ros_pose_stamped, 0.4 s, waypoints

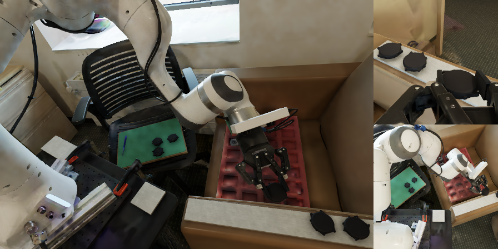R 305 -514 11, -61 -68 -42, -75 66 1, 46. Camera 21 -546 545, 52 48 -71, 52 -83 -19
pose: {position: {x: 0.3050, y: -0.5140, z: 0.0113}, orientation: {x: 0.347, y: -0.767, z: 0.217, w: 0.494}}
gripper: {position: 0.0461}

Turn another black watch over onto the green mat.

pose: {position: {x: 0.3329, y: -0.3541, z: -0.0057}, orientation: {x: 0.419, y: -0.850, z: 0.025, w: 0.317}}
gripper: {position: 0.0061}
